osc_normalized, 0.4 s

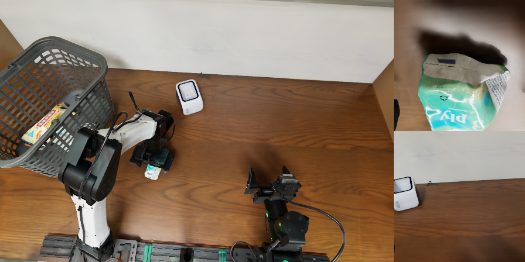R 241 -229 185, 99 11 -7, 10 -99 -8, 98. L 278 141 27, -25 8 -96, -17 -98 -3, 95. Camera 1 -30 847, 48 2 -88, 7 -100 1

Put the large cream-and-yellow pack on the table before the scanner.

[0.000, 0.000, 0.000, 0.000, 0.000, 0.000, -1.00, 0.033, -0.011, 0.204, -0.070, -0.162, 0.003, -0.95]
